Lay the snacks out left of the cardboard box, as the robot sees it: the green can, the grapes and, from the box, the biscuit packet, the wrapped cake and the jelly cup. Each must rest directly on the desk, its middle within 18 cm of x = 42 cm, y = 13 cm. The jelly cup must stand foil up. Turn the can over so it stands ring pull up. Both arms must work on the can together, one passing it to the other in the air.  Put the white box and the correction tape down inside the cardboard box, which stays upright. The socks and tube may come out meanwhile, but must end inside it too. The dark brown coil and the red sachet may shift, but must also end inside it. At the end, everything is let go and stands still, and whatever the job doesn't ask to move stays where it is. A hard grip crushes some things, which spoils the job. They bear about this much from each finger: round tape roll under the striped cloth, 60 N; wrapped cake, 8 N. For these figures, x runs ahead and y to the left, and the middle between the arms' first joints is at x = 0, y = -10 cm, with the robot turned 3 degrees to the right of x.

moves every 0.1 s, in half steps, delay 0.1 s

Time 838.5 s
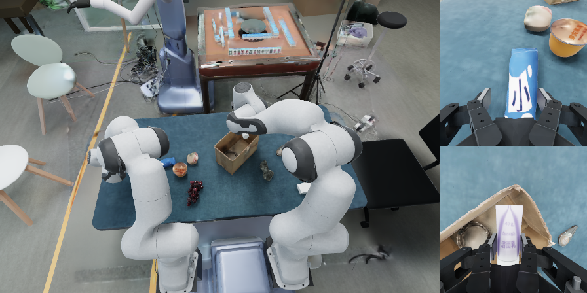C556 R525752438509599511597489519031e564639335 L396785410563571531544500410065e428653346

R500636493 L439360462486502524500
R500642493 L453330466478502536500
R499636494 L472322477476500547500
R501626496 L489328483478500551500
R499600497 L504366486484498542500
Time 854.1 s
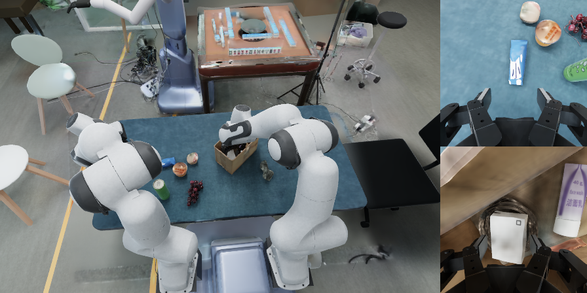C556 R507784420486598485595518525064e558648348 L384746404534593516543500409065e432633314

R502500494
R502500494
R502500494
R502498494
R501498496
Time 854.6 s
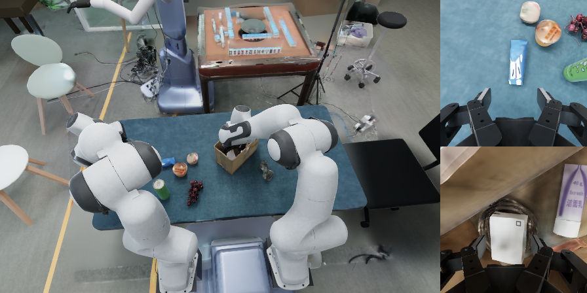C556 R508784420486598485595518525064e557648348 L384746404534593516543500409065e432633314

R499496497
R501496498
R501494498
R501494498
R501494498
R501470498
R499448497
R501398496
R500356493
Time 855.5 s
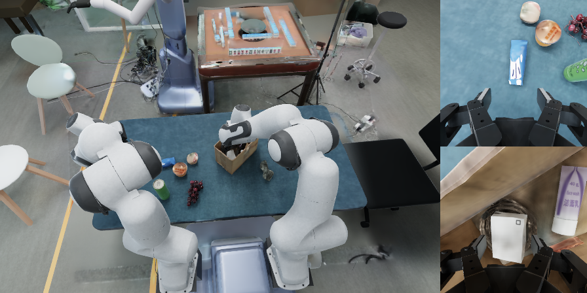C556 R508780421486598486595517525064e558645344 L384746404534592516543500410065e432633314

R513324494497506501500
R527310496498510499500
R564324504499520497500
R592344510501530496500
R629388519502540494500
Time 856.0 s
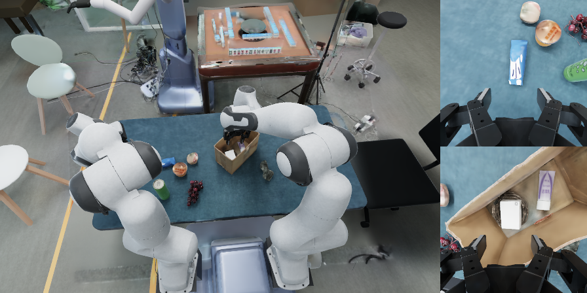C556 R515747421488599489598514517064e561635328 L384746404534592516543500410065e432633314

R653426522501548491500
R670466522501554491500
R677492519501556488500
R681506517502556487500
R681512520504556483500
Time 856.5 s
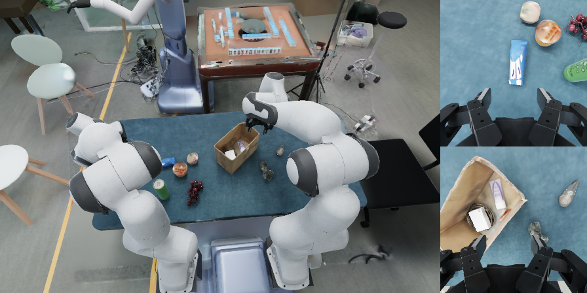C556 R546738426490599494598509483064e566632319 L384746404534592516543500410065e432633314

R673534521505552482500
R666556521505550482500
R632600518504540486500
R602640517502530489500
R558660517500516493500
